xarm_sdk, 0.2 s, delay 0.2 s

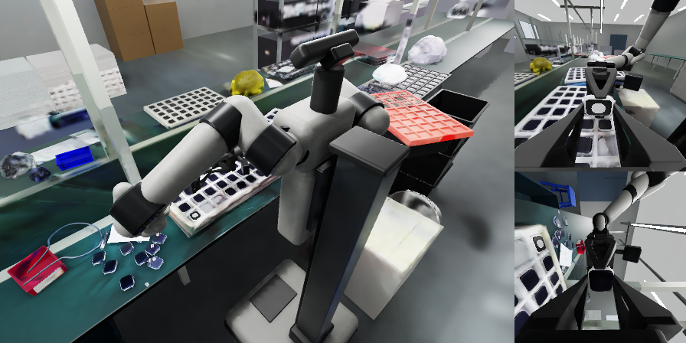R 334 105 206, 0 100 0, -1 0 100, 37. L 336 121 205, 1 -100 -1, -100 -1 1, 43. Camera -308 476 791, 56 -52 -64, -68 -73 0
right.set_servo_cartesian([333.9, 105.0, 205.9, 90.0, 0.4, 179.9])
right.set_gripper_position(347)
left.set_servo_cartesian([336.0, 120.7, 204.8, 152.7, -89.2, -61.8])
left.set_gripper_position(411)

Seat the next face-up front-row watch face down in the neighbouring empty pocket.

right.set_servo_cartesian([334.3, 103.6, 205.6, 90.0, 0.3, 179.8])
right.set_gripper_position(492)
left.set_servo_cartesian([334.9, 119.7, 206.2, 186.4, -89.8, -96.0])
left.set_gripper_position(0)
